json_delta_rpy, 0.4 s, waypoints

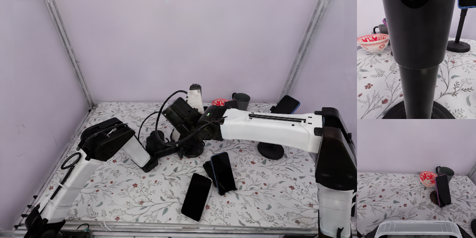R 352 -54 261, 93 -20 -30, -15 -97 17, 76. L 407 -39 52, 45 -89 -5, -89 -45 0, 16. Camera -174 4 668, 76 3 -64, 2 -100 -2

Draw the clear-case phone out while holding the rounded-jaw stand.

{"right": {"position": {"x": -16.5, "y": 0.0, "z": 2.5}, "rotation": {"roll": -0.3, "pitch": 1.8, "yaw": 2.0}, "grip": 0.64}, "left": {"position": {"x": -7.7, "y": -2.1, "z": -10.0}, "rotation": {"roll": 1.0, "pitch": 1.0, "yaw": -1.1}, "grip": 0.00}}
